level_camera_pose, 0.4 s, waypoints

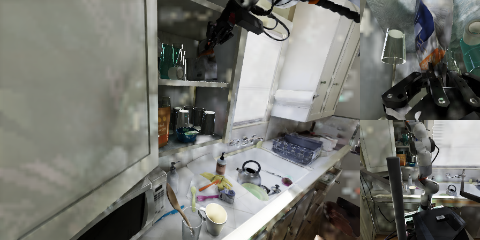R 123 -167 628, -41 63 66, -85 -1 -52, 19. Camera 827, 1 27 96, 100 -4 0
R531458407459563566415499448019

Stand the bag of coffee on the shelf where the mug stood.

R531459407458562567415500447053
